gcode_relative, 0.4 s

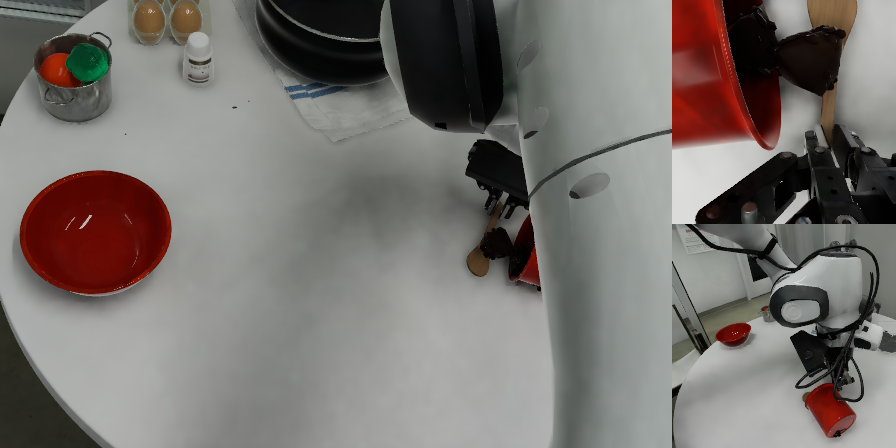R 605 -208 13, 0 0 -100, 51 86 0, 9. Camera 1 197 862, 55 -18 -81, -10 -98 15

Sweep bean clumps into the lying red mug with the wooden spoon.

G91 G1 X-0.4 Y-0.5 Z-0.1 A0.0 B0.0 C0.0 S0.1
